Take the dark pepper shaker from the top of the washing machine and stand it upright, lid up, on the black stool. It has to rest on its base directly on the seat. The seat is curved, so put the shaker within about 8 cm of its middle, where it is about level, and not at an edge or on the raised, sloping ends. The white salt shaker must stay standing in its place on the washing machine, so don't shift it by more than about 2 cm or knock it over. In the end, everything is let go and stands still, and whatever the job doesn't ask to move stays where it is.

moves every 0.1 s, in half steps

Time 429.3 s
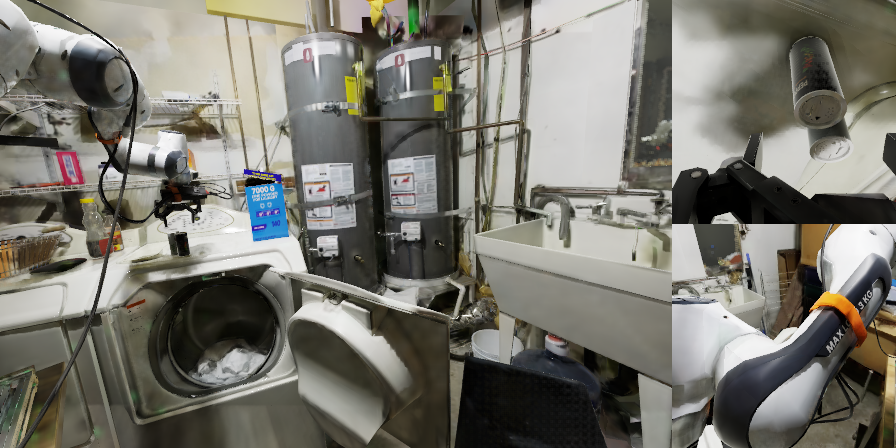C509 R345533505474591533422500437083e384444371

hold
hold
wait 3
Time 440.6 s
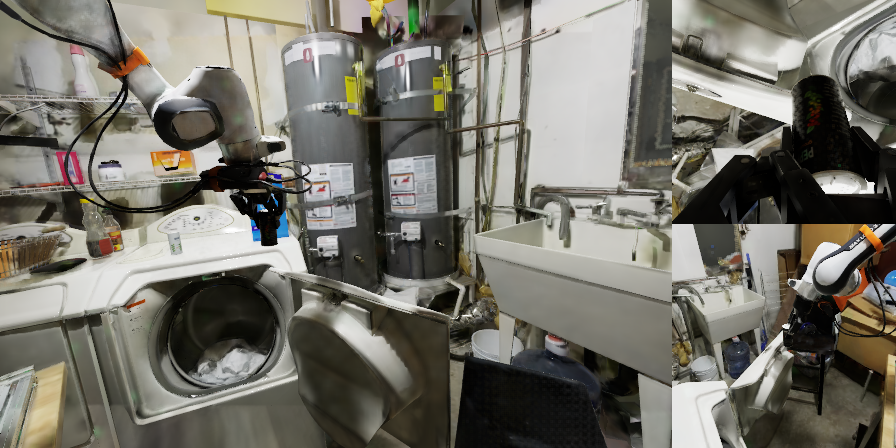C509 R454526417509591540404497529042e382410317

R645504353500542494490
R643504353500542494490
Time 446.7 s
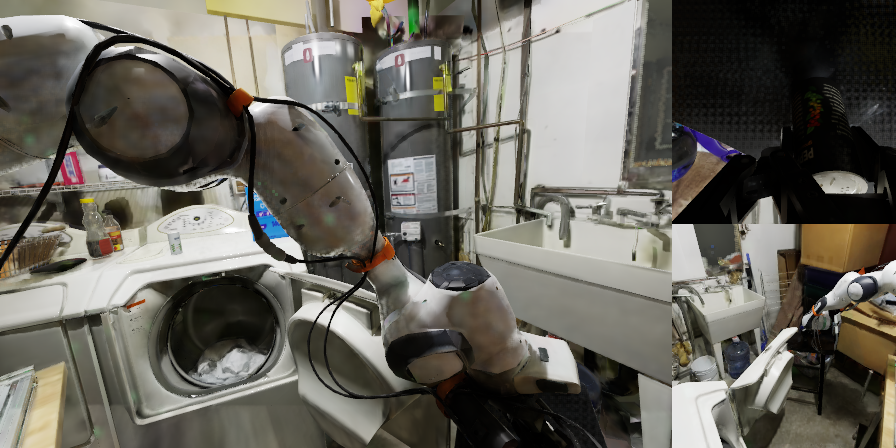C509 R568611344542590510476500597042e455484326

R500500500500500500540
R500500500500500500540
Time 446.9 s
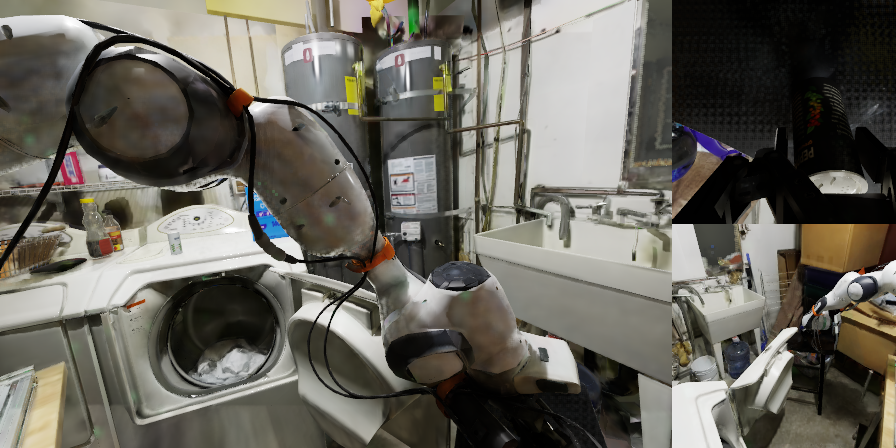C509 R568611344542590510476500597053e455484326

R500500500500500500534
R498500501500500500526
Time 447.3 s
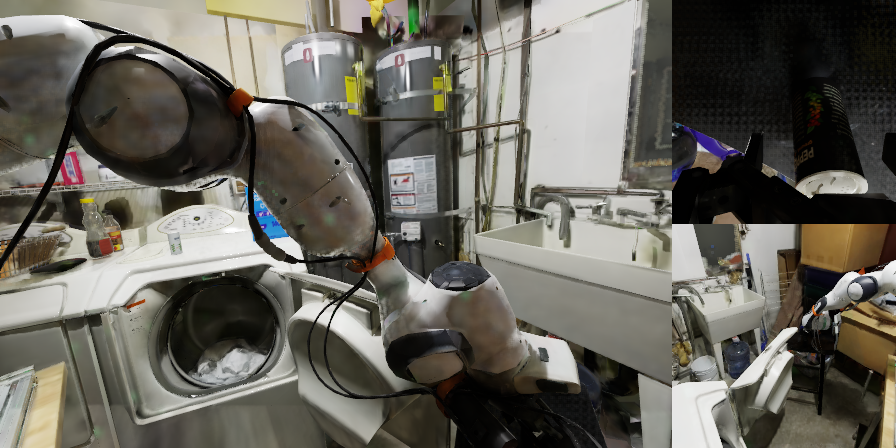C509 R568611344542590510476500597083e455484326

hold
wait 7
R495480497
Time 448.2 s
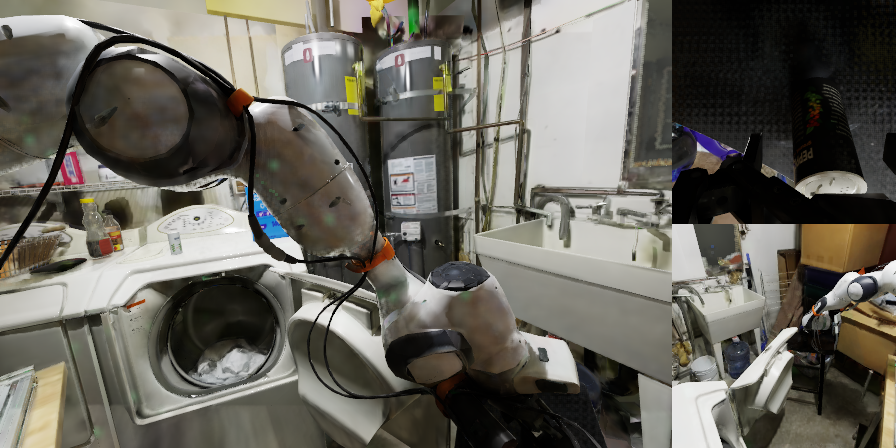C509 R568611344542590510476500597083e455484326

R491460498
R480424495
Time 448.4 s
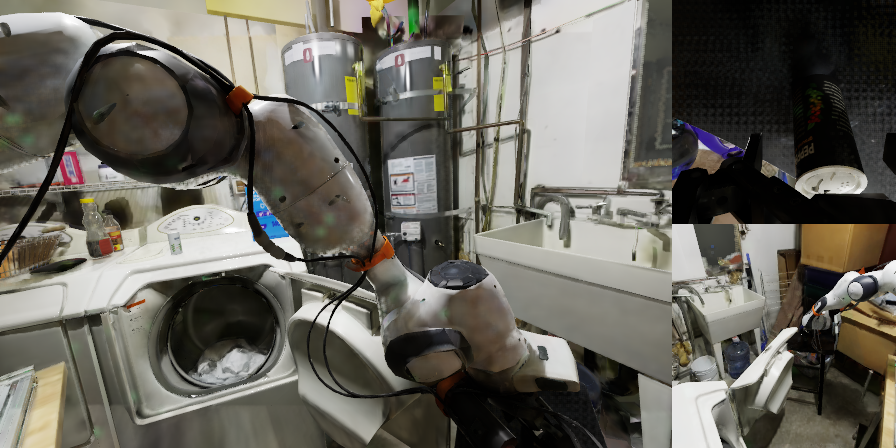C509 R569609344543590510476501597083e455483326

R469394494
R454380490
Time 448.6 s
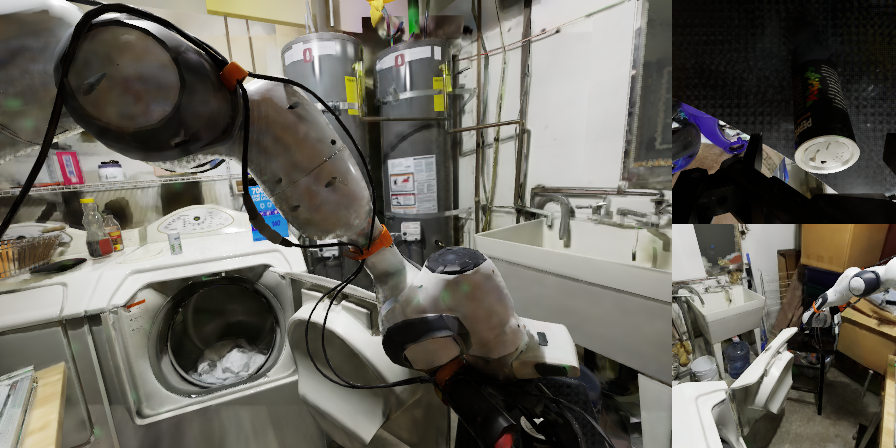C509 R568603343543590510476501597083e454477326

R440376488
R432396486
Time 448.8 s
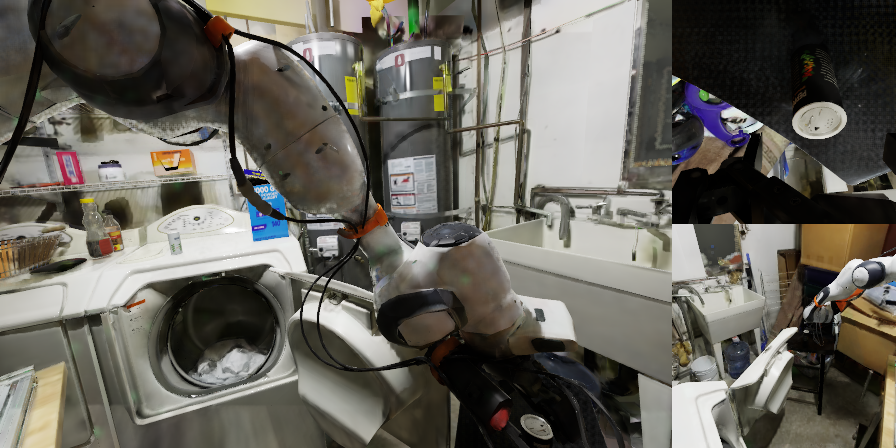C509 R566594343544589510477500597083e452469325

R430416487
R438442486
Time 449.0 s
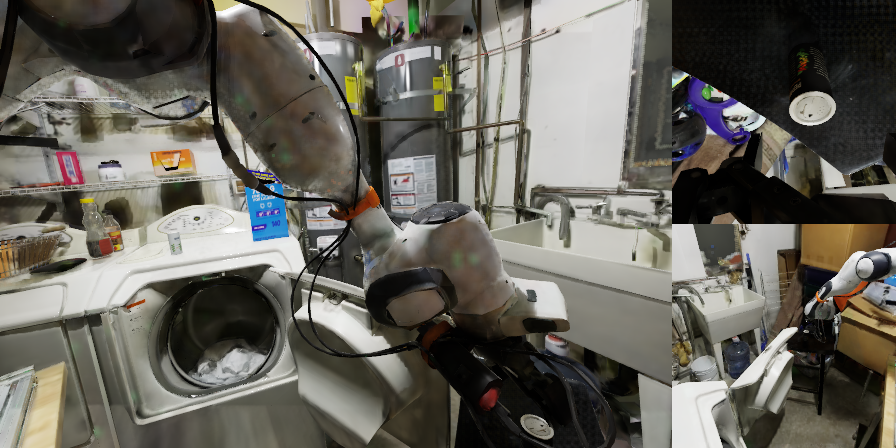C509 R563588342543590510477500597083e450462324

R451460487
R466476489
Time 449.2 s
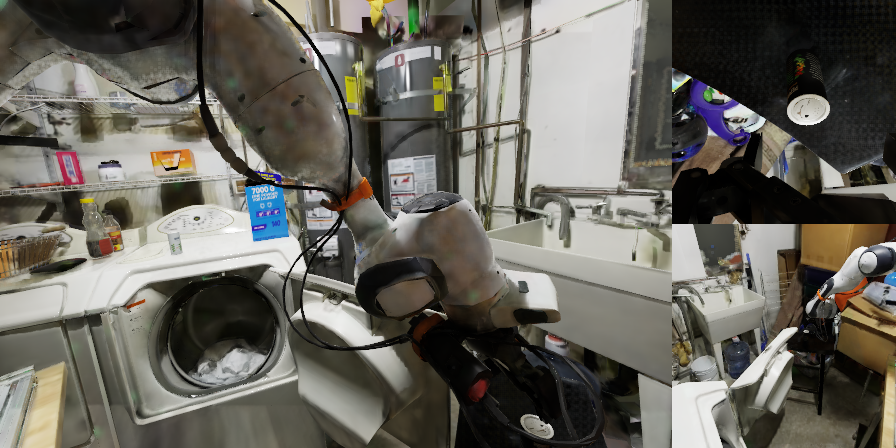C509 R560586342542590510477500597083e448458324

R477486492
R486490494
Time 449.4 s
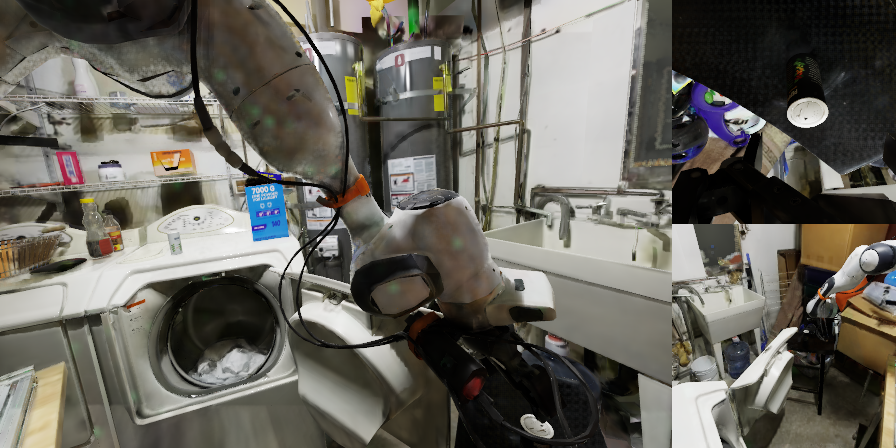C509 R558585342542590510477500597083e448456324

R491492496
R495492495
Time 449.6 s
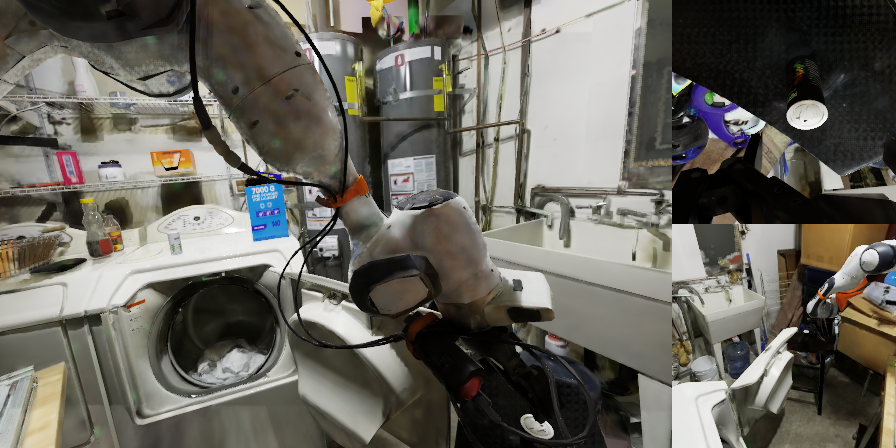C509 R558586342542590510477500597083e448456324

R497490497
R497490497
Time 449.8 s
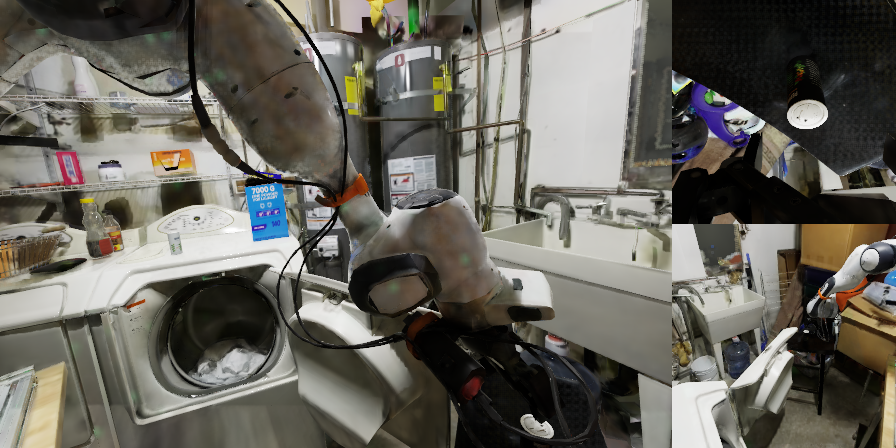C509 R558585341542590510476501597083e447456324

R497494497
R498498499
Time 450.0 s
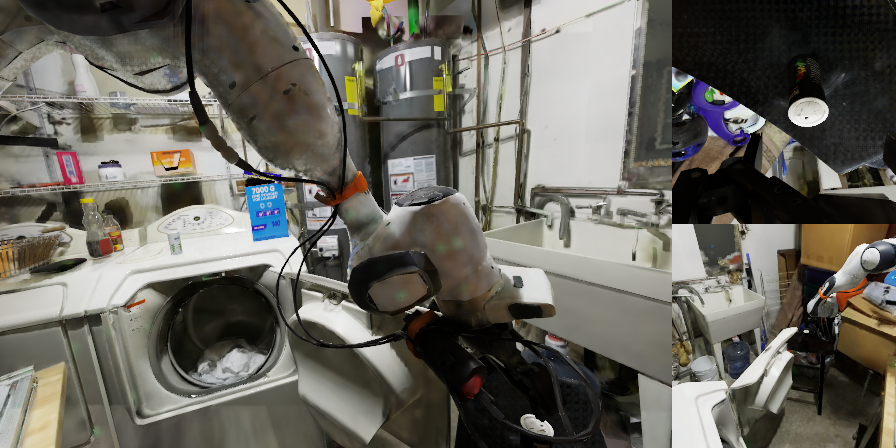C509 R558584341542590510476501597083e447455323

hold
hold
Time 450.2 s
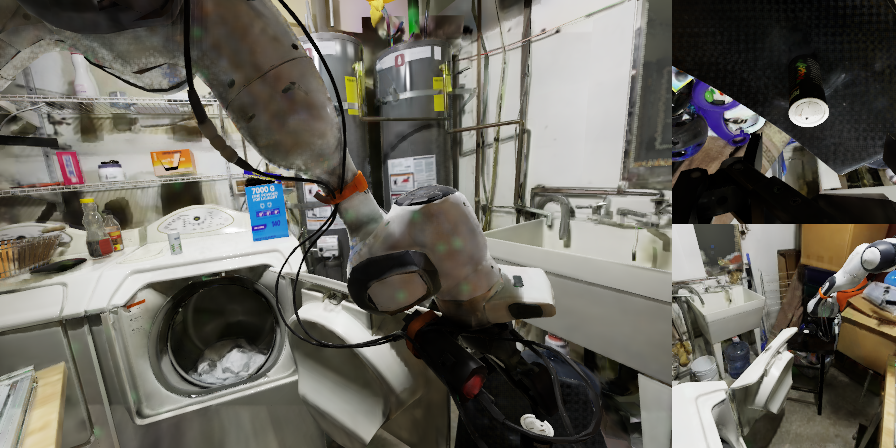C509 R558584341542590510475501597083e447455323

hold
hold
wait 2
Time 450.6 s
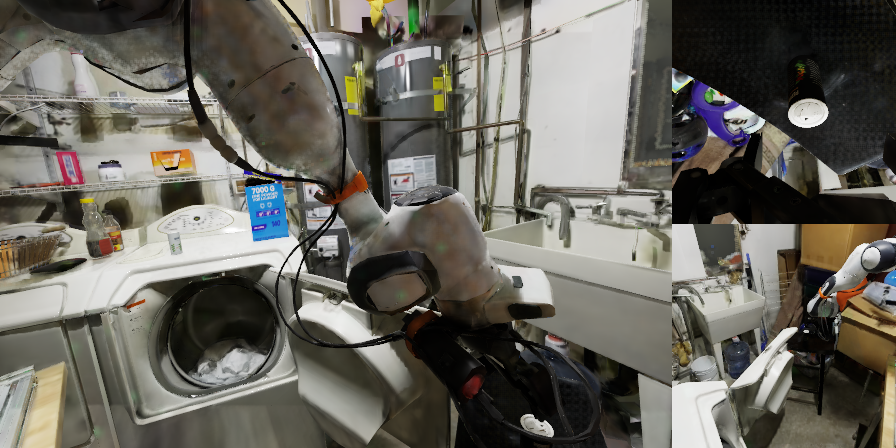C509 R557584341542590510476501597083e447455323

hold
hold
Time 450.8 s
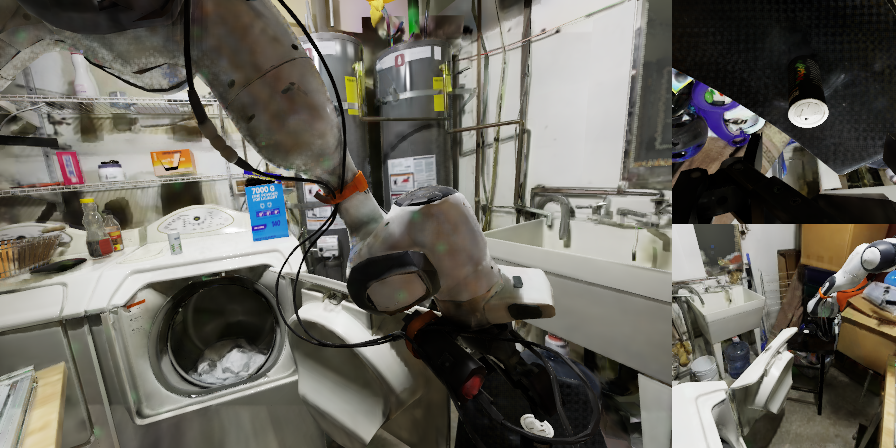C509 R557584341542590510476501597083e447455323

hold
hold
